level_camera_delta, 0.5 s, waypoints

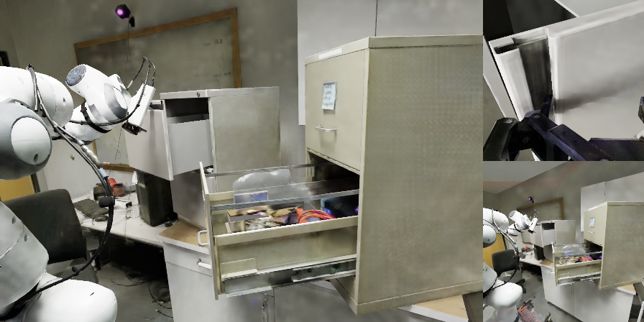R -356 82 1077, 23 44 87, -37 86 -34, 83. Camera 662, -1 24 97, 100 6 0

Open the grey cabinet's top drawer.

R459537457494502501500
